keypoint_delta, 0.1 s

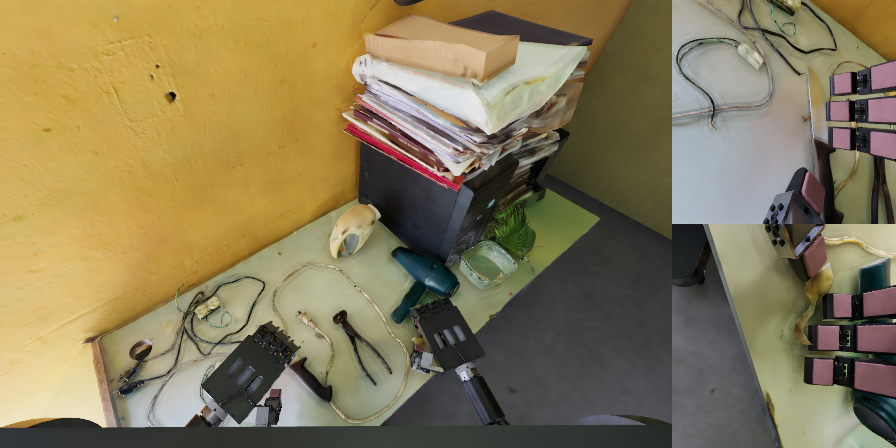R 234 892 362, -81 48 34, 47 19 86, 20, tips -23 92 161, -19 121 149, -33 134 119, -37 150 92. L -147 825 238, 83 56 1, 13 -17 -98, 59, tips -24 -98 158, -22 -157 170, -28 -179 146, -26 -199 119. Base. Camera 901, 0 75 67, 100 0 0

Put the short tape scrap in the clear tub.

R500498501503500504499499497t500500500i500500500m500500500r501500500 L500500500500501505501499496t500500500i500500500m500500500r501499500 B500500500
